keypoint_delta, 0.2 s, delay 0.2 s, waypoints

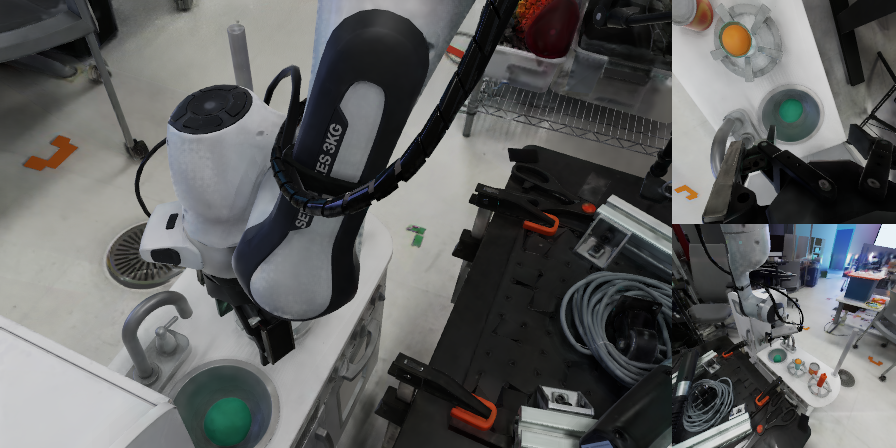R -110 652 382, -2 100 -3, 66 -1 -75, 87. Camera 820, 0 76 65, 100 0 0

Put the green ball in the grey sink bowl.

R495499502501501500501500500
